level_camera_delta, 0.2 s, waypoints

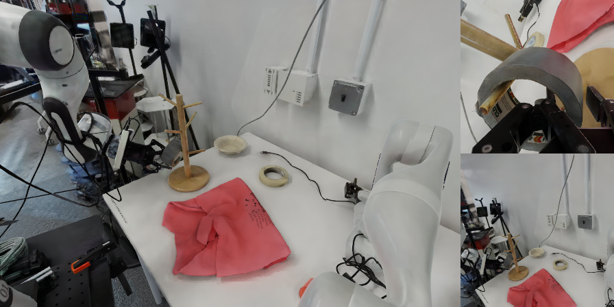R -229 515 752, 96 29 -6, -28 82 -51, 39. Camera 598, 0 53 84, 100 0 0

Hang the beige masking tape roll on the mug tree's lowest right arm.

R501500500500499500501
